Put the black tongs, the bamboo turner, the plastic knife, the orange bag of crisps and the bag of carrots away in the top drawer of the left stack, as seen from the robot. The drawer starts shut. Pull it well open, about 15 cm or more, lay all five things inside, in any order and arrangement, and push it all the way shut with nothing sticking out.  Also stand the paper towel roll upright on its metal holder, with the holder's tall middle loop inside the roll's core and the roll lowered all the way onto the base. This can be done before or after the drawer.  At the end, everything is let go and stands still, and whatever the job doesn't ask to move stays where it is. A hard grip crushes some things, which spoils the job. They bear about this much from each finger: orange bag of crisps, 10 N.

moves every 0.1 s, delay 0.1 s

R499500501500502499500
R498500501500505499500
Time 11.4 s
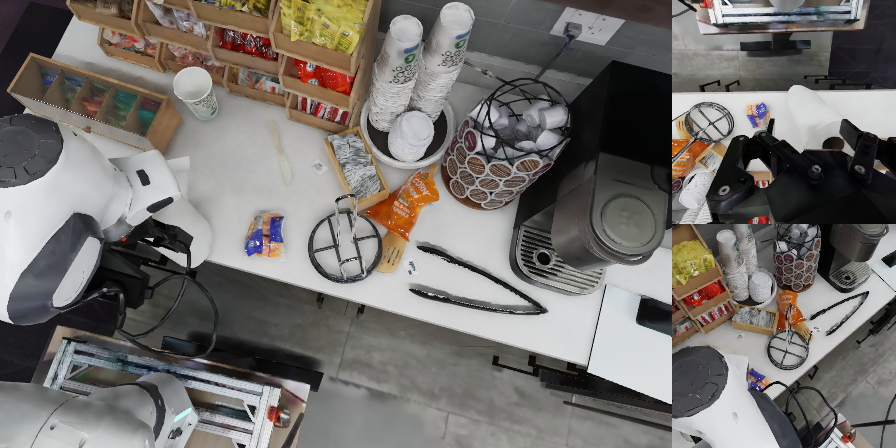C574 R429666293491600502404491527088e398592177

R496499503501511497500
R494499505502517495500
R492498507503525493495
R491497508505532491495
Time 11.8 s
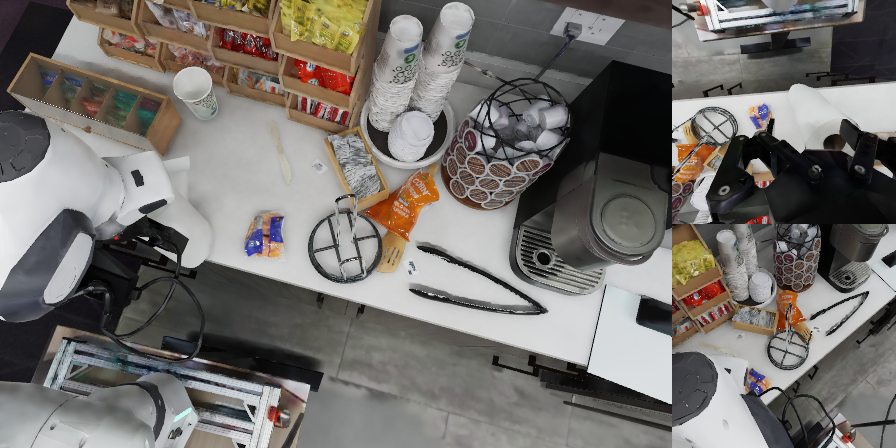C574 R427666294494600502407493537088e396592177

R490497508506537489492
R491497507506539488500
R491497507506540488493
R492497507506541488500
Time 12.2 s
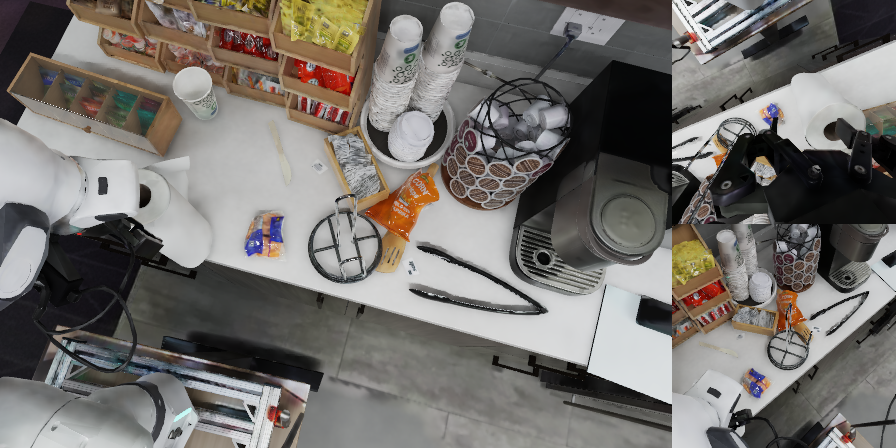C574 R423665297505600505425500566079e389594177

R493496507506541488494
R493496508506541488500
R493495508506539489495
R493493509506537489500
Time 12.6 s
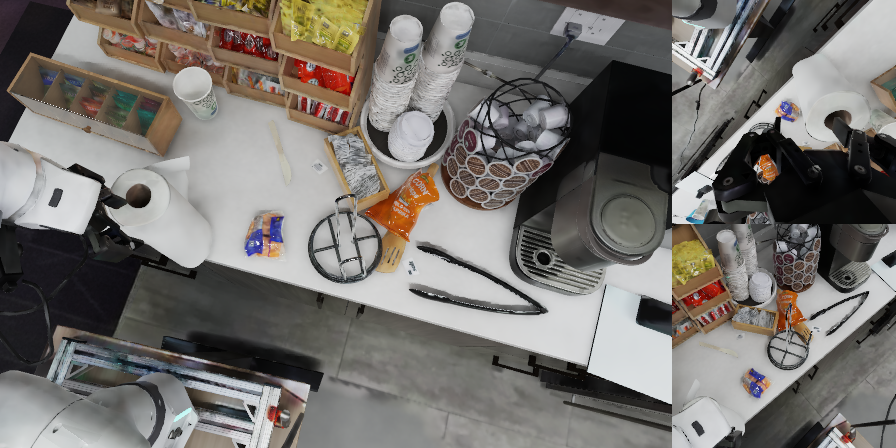C574 R420666298519598504458505591073e379596179

R493492509505533491500
R493491508504530492500
R494492505503525494500
R494492503502522495500
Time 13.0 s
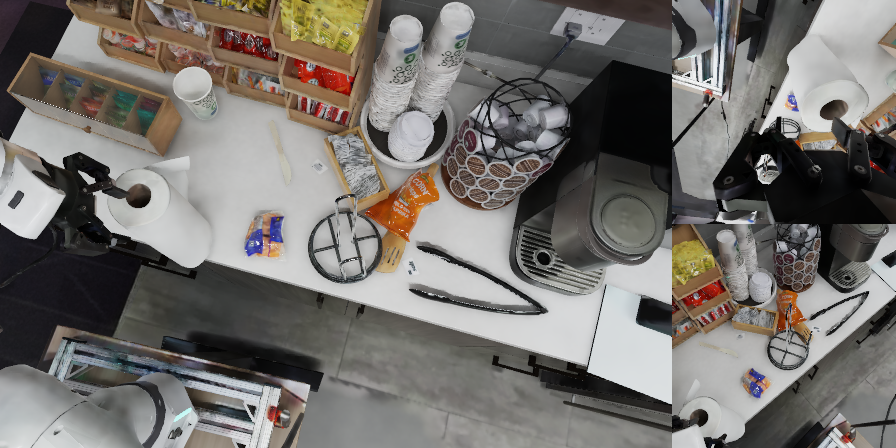C574 R418665301530595502489502599071e371598182

R495493502501516497500
R495494501500511499500
R496494500499508500500
R496495500499507500500
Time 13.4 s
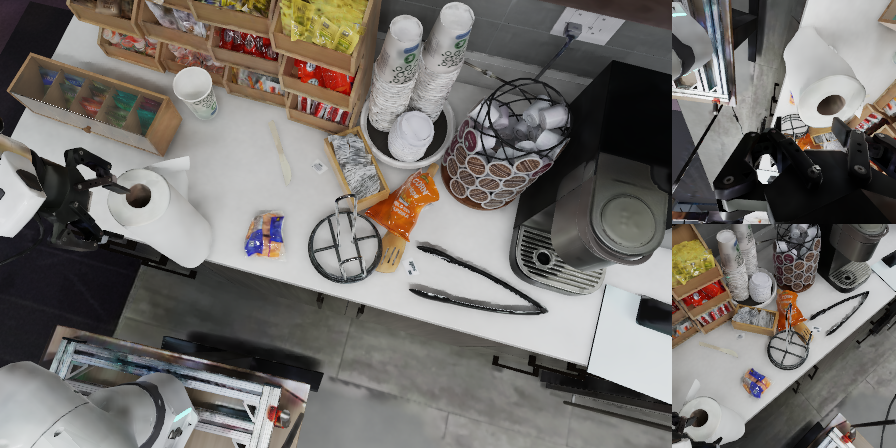C574 R417665302534594499503499600071e367599185

R496495500499506500500
R496496500499504500500
R496496500499503501500
R496496500498502501500
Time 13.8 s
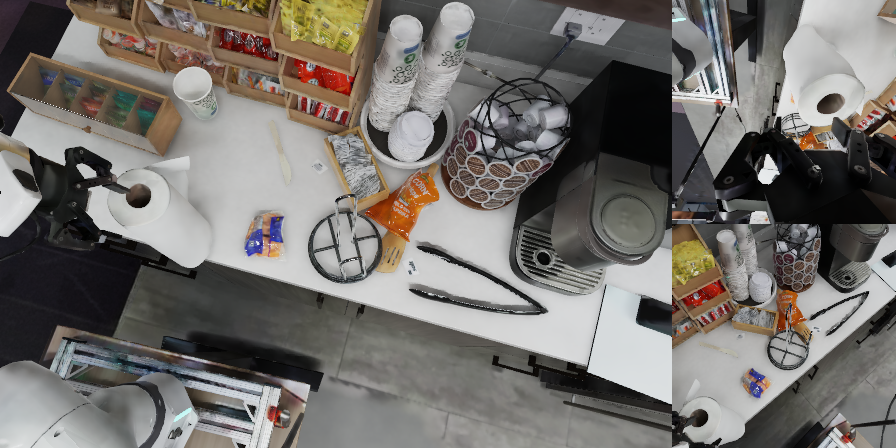C574 R417664302535594499507499600071e366599186

R497496500
R497496500
R498498501
hold
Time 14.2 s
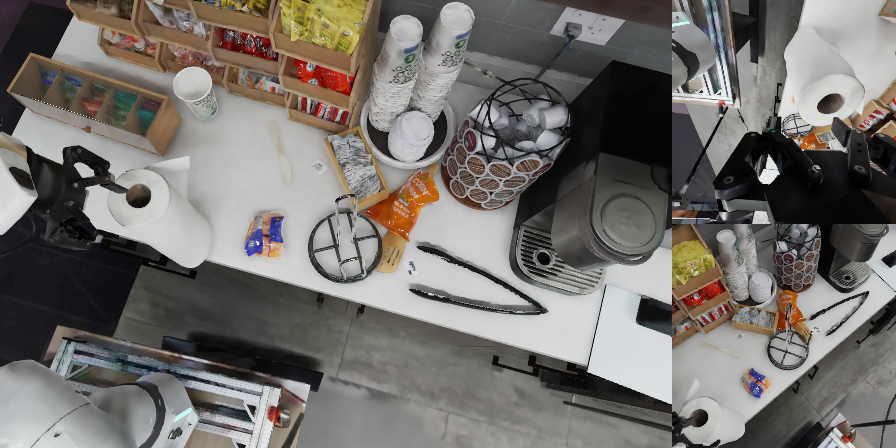C574 R416664302535594497509500600071e365599187

hold
hold
hold
hold
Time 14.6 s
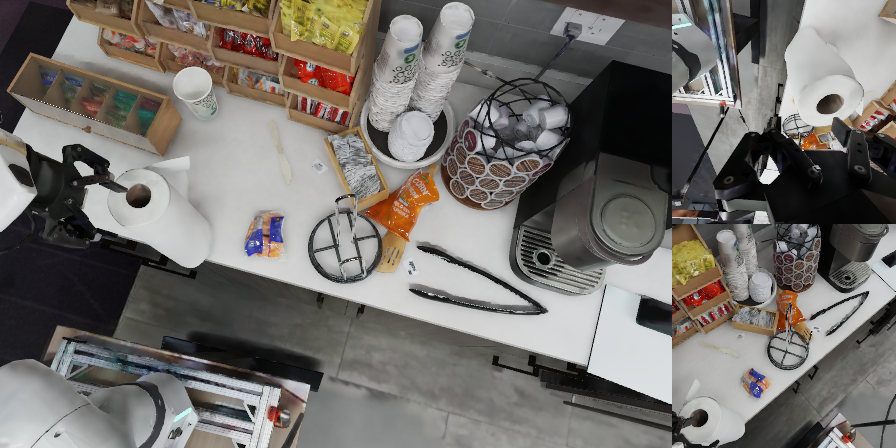C574 R416664302534594496509501600071e365598188

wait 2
R500507503
R500516506
R501524507
R504530508
R507529506
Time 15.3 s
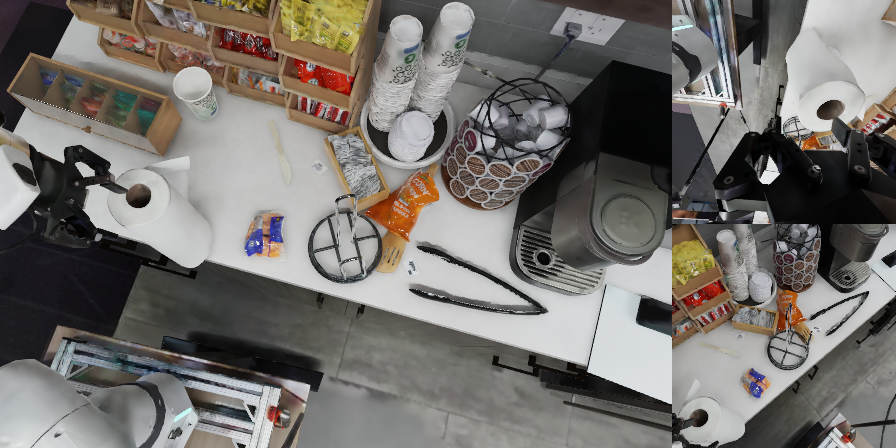C574 R415667303534594495508502600071e366598189

R508526504
R508522503503501499500
R507519503504501499500
R507518503504500499500
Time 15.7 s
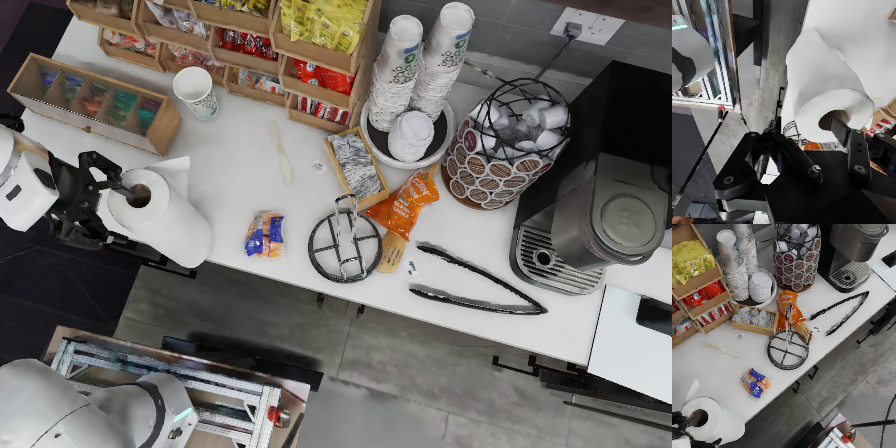C574 R416673303533594494509503600071e366596191

R507517503503500499500
R506514503503500499500
R505510503503500499500
R505507503503500499500
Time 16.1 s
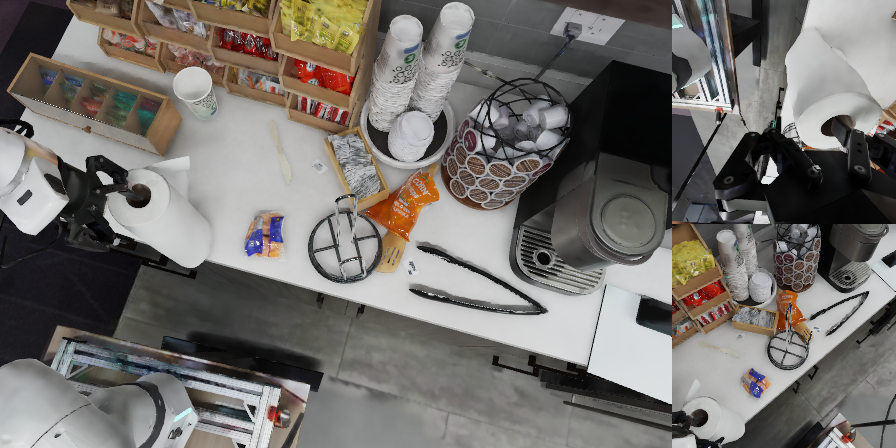C574 R417676303533594494509503600071e366596191

R504506503503500499500
R504506503503500499500
R504506503503500499500
R504505502
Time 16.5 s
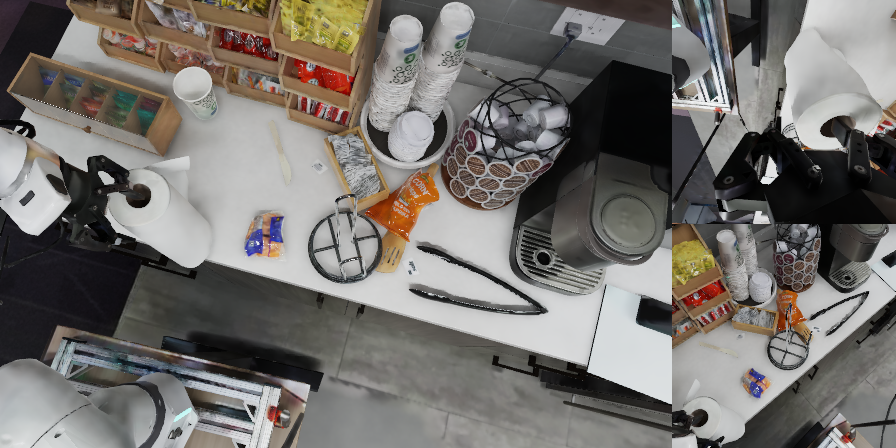C574 R417677304533594495509502600071e366596191

R502503501
hold
hold
hold
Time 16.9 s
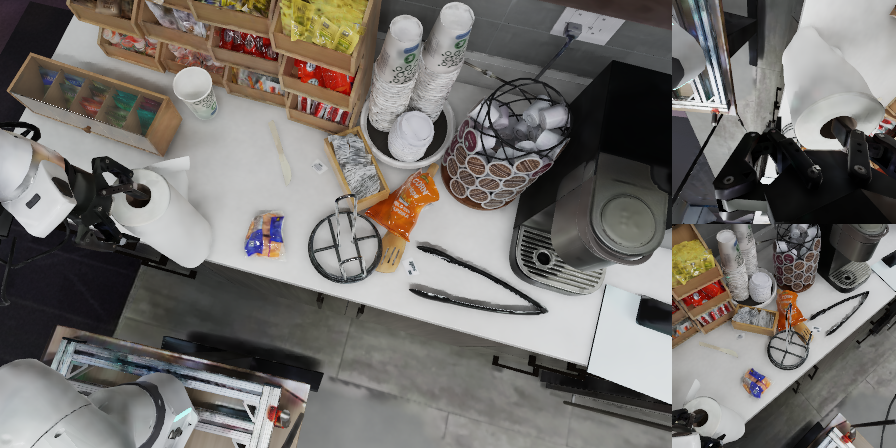C574 R418678304534594497509501600071e366596191

hold
R499499499500500500460
R499499499500500500460
R499499499500500499460
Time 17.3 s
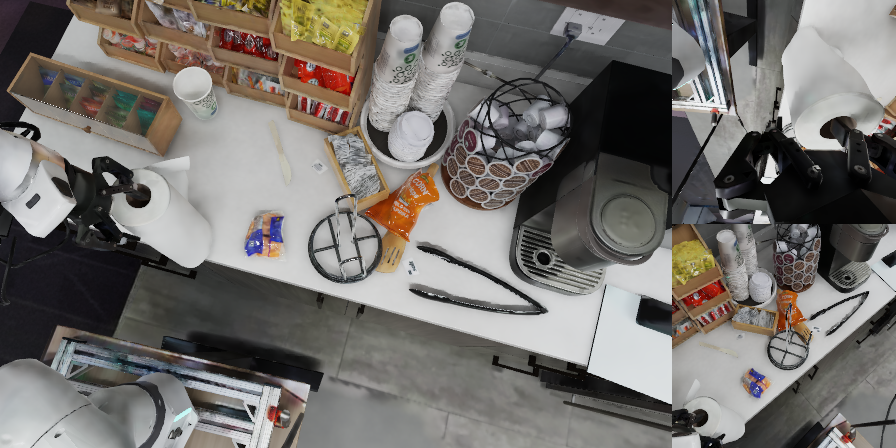C574 R418678304534594497509500600064e366596191

R500499499500500499460
R500499499500500500460
R500499499500500500463
R500499499500500500473
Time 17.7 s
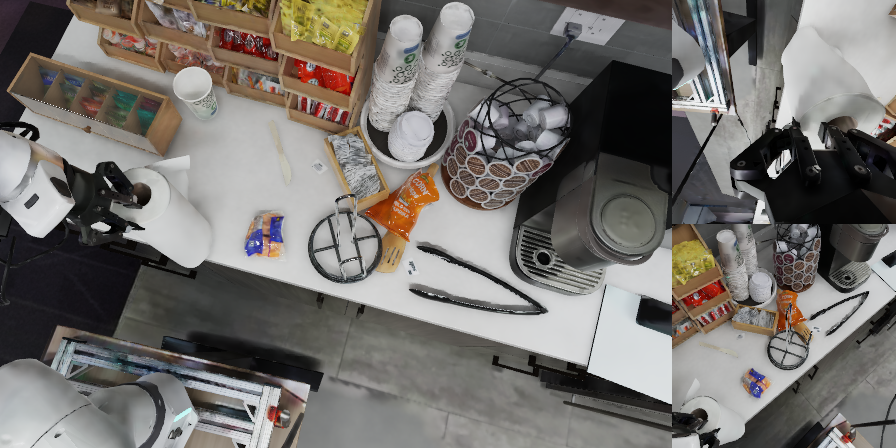C574 R418678304534594497509500600027e366596191

R500500499500500500474
R500500499500500500474
R500500499500500500474
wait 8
R500489500
R500478500
R510460501500495500490
R518443502499490500490
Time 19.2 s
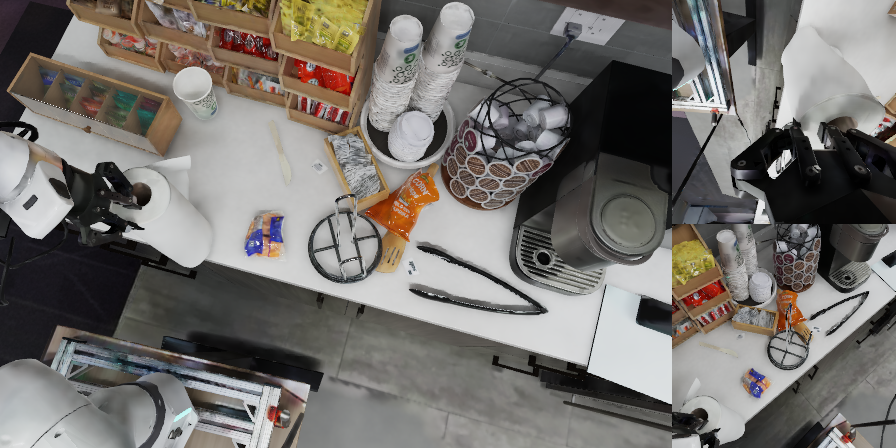C574 R418676304534594498509499600026e366597190

R532433503499485500490
R541429504498483500490
R547430504498483500490
R550432504497484499490
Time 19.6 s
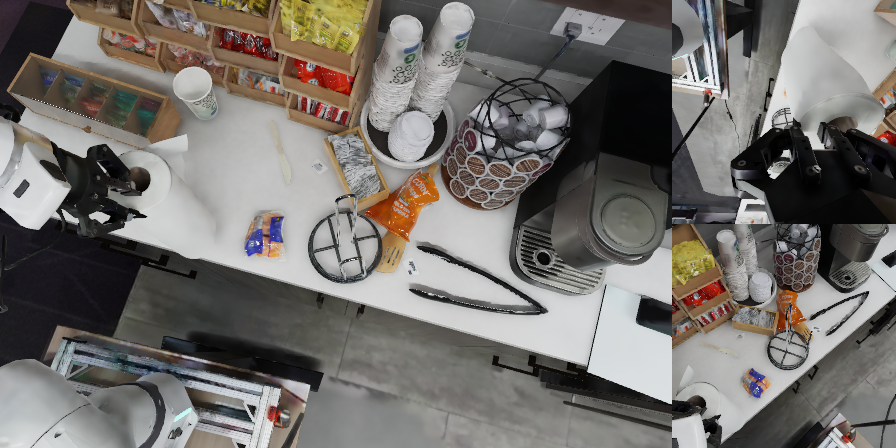C574 R427659305534594504497497600026e367597188

R551432503497486499490
R552432503496488499490
R552430502496491500490
R552429501495493500490
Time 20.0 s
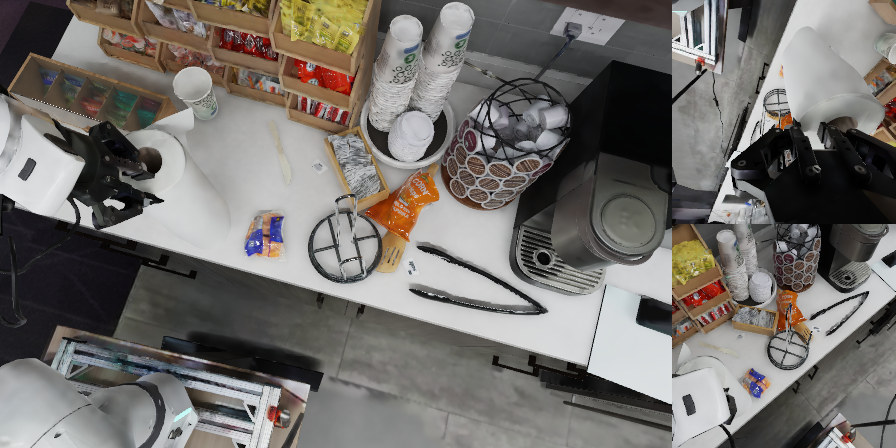C574 R440641304534594509483496598026e371595188

R551428500495494500490
R551427499495496500490
R551427498496497500490
R551426497496498500490
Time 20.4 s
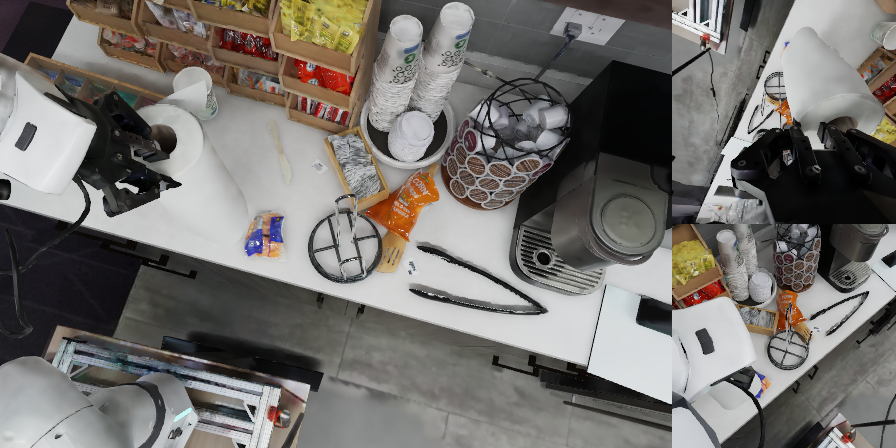C574 R452621303533594511478497597026e375590193

R553428496496499500490
R556429496495499500490
R561433498495500500490
R566436499495500500490
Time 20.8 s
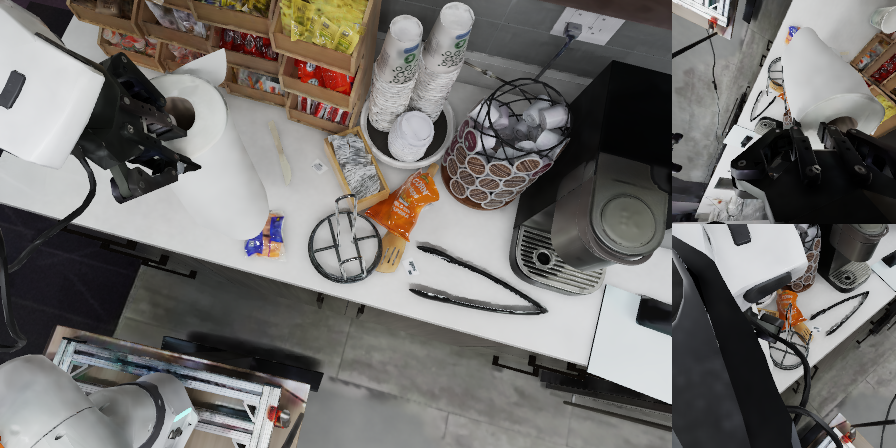C574 R465602300534594511477496597026e381585200

R573445501496500500490
R579453503496499501490
R581467503496499501490
R581478503496500501490
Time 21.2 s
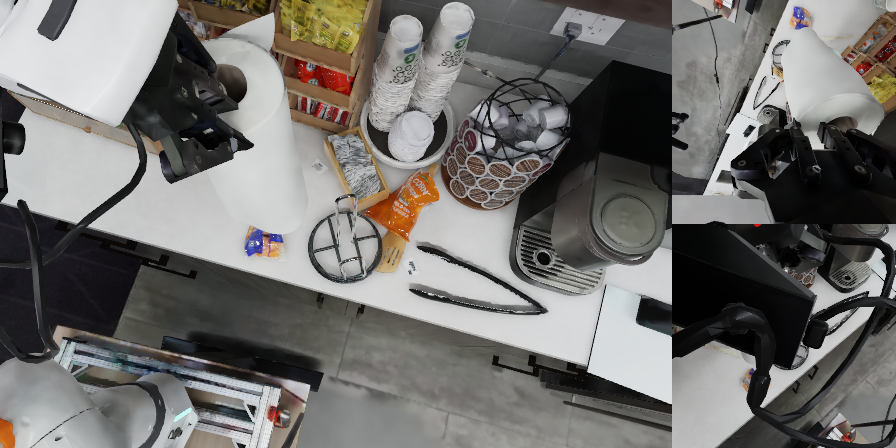C574 R482587298534594511477496597026e391580210

R573491503496500500490
R564500502496500500490
R550504502496499499490
R540505502497499498490
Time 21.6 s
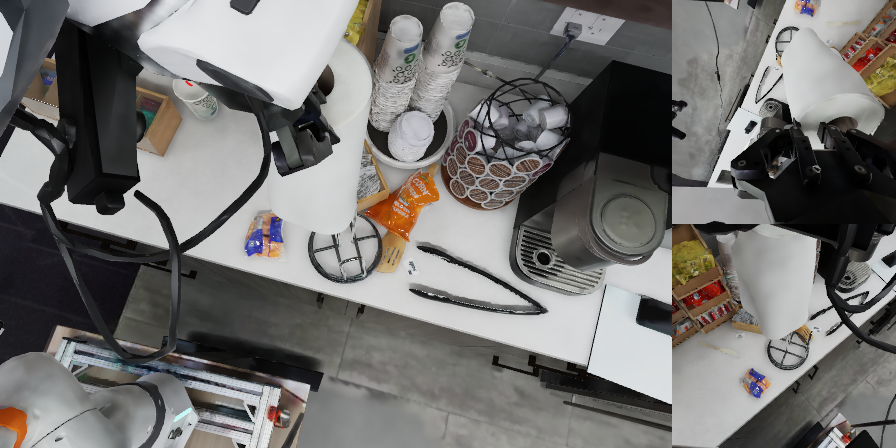C574 R500586298531594510478497597026e402577218

R529501503498499497490
R522497502498499497490
R518495501498499497490
R516494501498499497490
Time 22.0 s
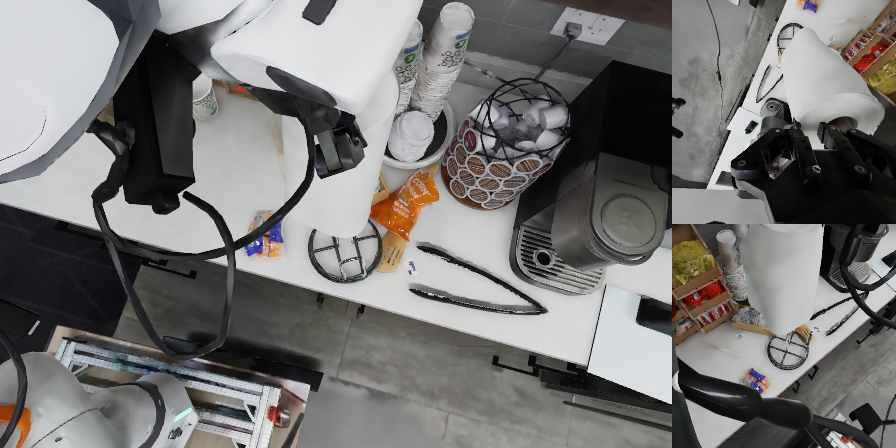C574 R505588299531595509478498597026e405577220

R516494501498499497490
R516495501498499497490
R514496501
R511498502
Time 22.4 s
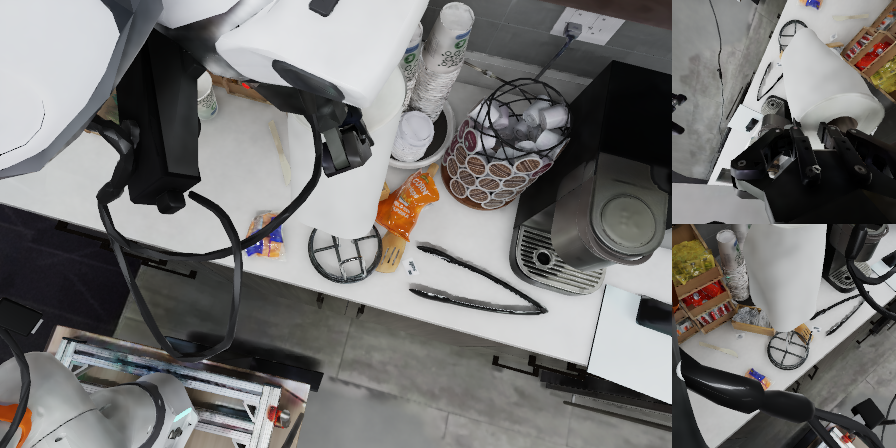C574 R507587298532594508477499597026e406577221

R506499502
R502499502
hold
R497499500
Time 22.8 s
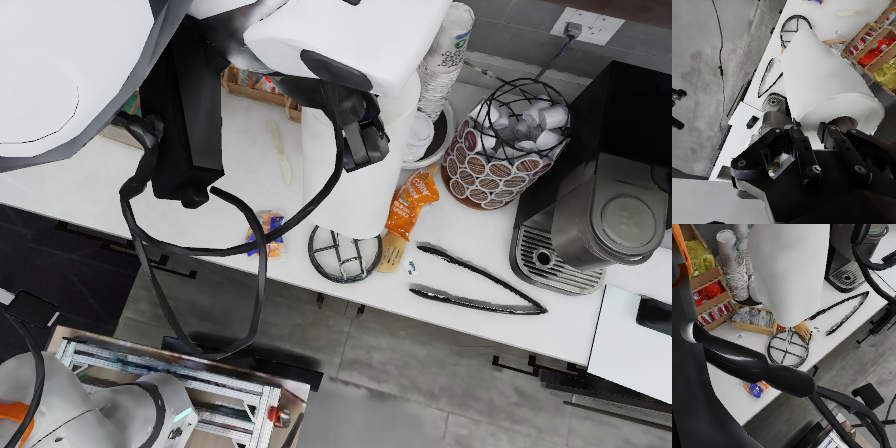C574 R509587299533594508477500597026e407577222

R497500499
R498501499
R498501498
R498501498
R498501498
R498501498
R498501498
R498501498
R498501499
R498502499
R498502499
R498502499
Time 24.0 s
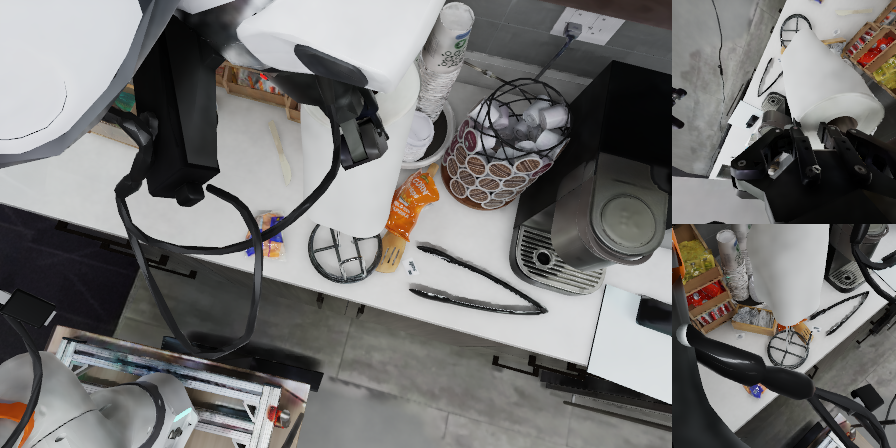C574 R509586299534594508477500597026e407577222

R499502499
hold
hold
hold
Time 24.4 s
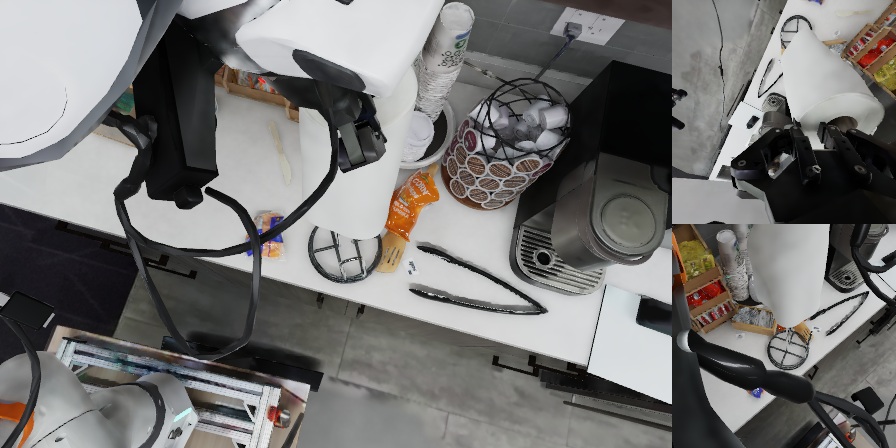C574 R509587299533594508477501597026e407577222

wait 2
R500503501501500501490
R500506501502500502490
R500511501502500502490
R500515502502500502490
R500518502503500502490
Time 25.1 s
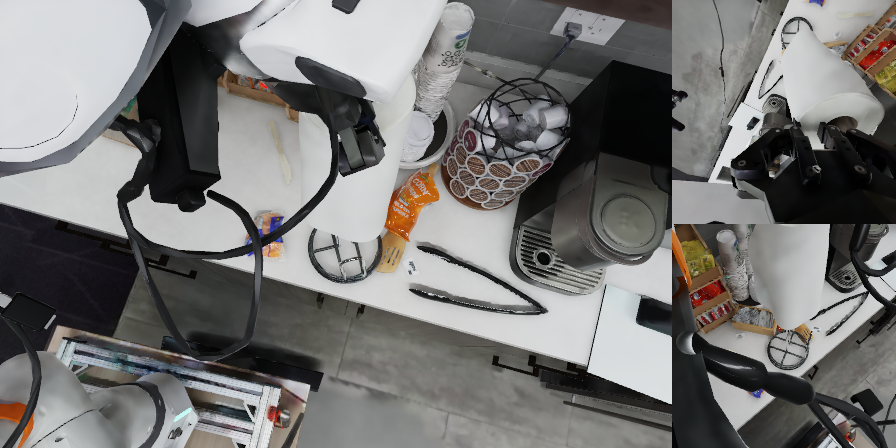C574 R509588298533594507477501597026e406577222

R500520502503500501490
R499520502503500501490
R498521502503501501490
R499529501503501501490
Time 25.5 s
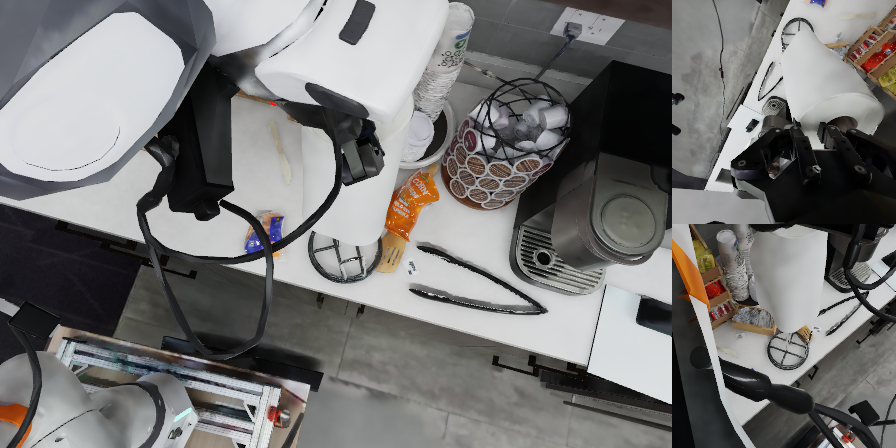C574 R509594298532594507476501597026e405577220

R499537501503500501490
R500545501503500501490
R500550500503500501490
R499552500503501501490
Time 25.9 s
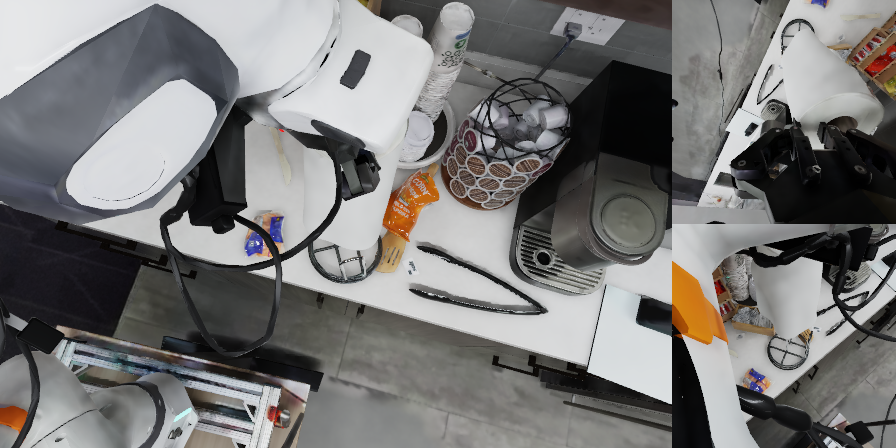C574 R509604299532595507476501597026e402577218

R498552499503501500490
R498551499503501500490
R498551499503501500490
R498550498503501500490
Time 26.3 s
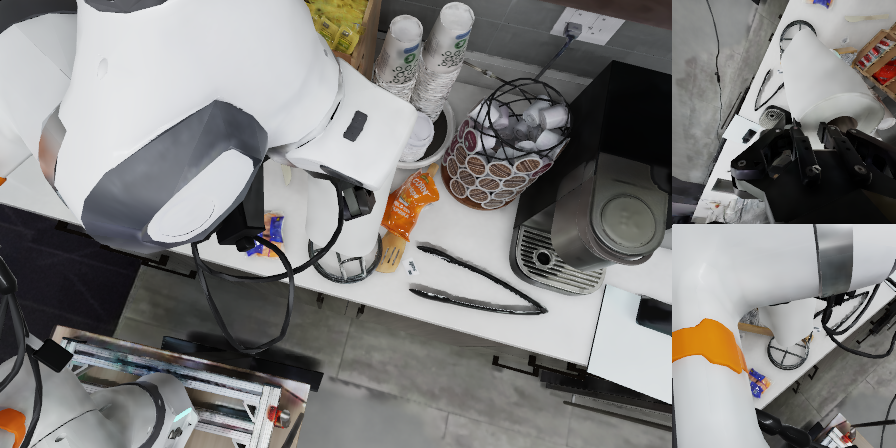C574 R509620299531595507476501597026e400578216

R498549498
R498549498
R499548498
R499547498
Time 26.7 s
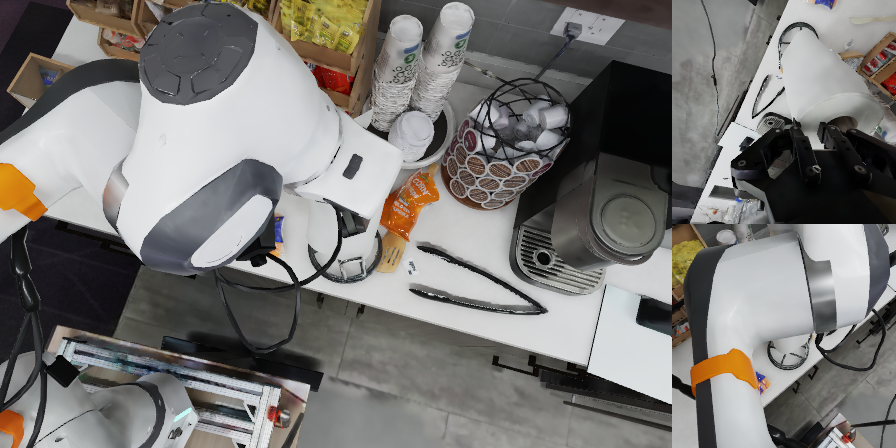C574 R509636299530595508476500597026e398578214

R500547498
R500547498
R501547498
R502544498
